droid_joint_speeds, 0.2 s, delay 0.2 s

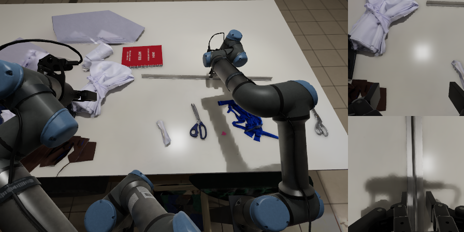R joints -80 -143 -56 -68 104 -77, 823 -228 37, 1 24 -97, 100 -5 -1, 27. L joints -45 -54 -110 -85 70 41, 376 364 415, 47 -2 -88, -1 -100 1, 88. Camera -4 41 949, 49 -1 -87, -3 -100 0

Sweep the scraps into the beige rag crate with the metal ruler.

[0.00, -0.02, 0.00, 0.02, 0.00, 0.00, 0.70, 0.00, 0.00, 0.00, 0.00, 0.00, 0.00, 0.00]
